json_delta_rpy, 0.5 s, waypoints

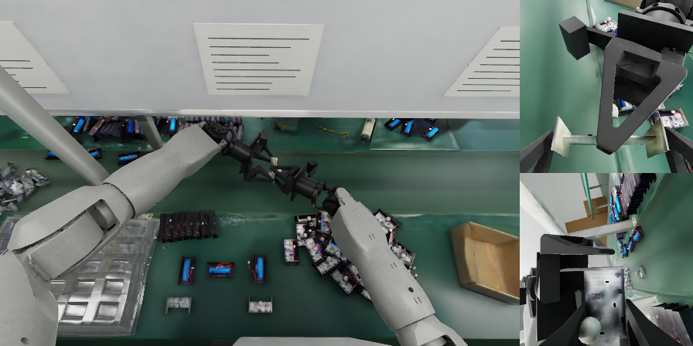R 566 10 177, 55 82 -17, -28 0 -96, 29. L 571 19 182, -26 -84 -48, -95 14 27, 89. Base. Head 0 60. Camera 163 62 878, 49 -1 -87, 0 -100 1

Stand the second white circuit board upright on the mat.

{"right": {"position": {"x": -15.7, "y": -17.6, "z": -1.8}, "rotation": {"roll": -1.8, "pitch": -4.0, "yaw": 2.0}, "grip": 0.00}, "left": {"position": {"x": 0.9, "y": 15.8, "z": 1.1}, "rotation": {"roll": 0.4, "pitch": 0.4, "yaw": 0.1}, "grip": 1.00}}
